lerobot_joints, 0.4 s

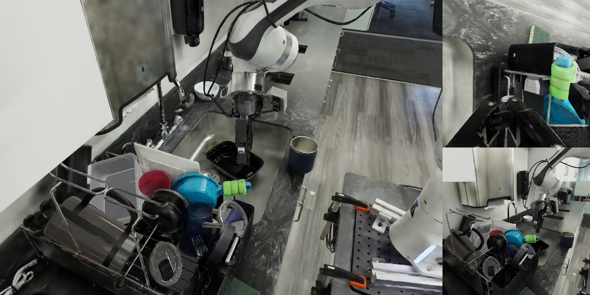R joints -41 13 30 -126 35 109 -40, 467 56 206, -21 68 -70, -5 71 70, 56. Camera 308 590 705, 29 -71 -63, -92 -38 0
{"j1.pos": -40.8, "j2.pos": 13.3, "j3.pos": 29.8, "j4.pos": -125.7, "j5.pos": 34.6, "j6.pos": 109.3, "j7.pos": -39.5, "grip.pos": 63}

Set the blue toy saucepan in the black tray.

{"j1.pos": -40.8, "j2.pos": 11.8, "j3.pos": 30.9, "j4.pos": -125.4, "j5.pos": 37.5, "j6.pos": 106.8, "j7.pos": -42.1, "grip.pos": 63}
